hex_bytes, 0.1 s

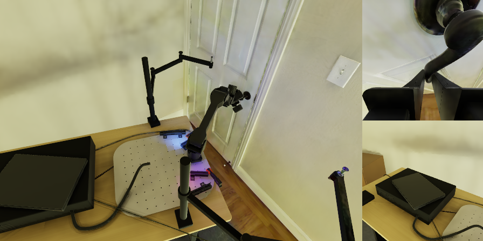R 407 947 1145, 52 53 66, 44 49 -75, 7. Camera 870, 0 71 70, 100 0 0

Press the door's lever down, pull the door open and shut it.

82B7CC80384F80D83CBD3
